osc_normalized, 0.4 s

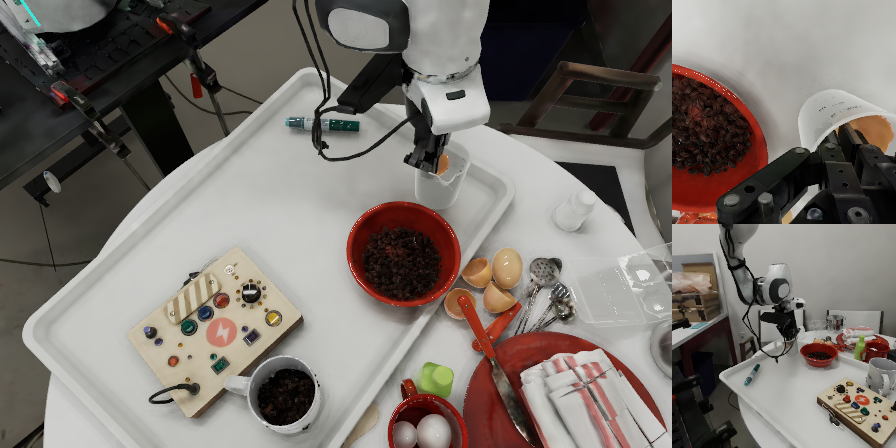R 628 167 78, 13 1 -99, -14 99 -1, 5. Camera 782 -222 659, -31 34 -89, 75 66 -1

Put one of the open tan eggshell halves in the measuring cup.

[0.002, -0.003, 0.002, 0.000, 0.000, 0.000, 1.00]
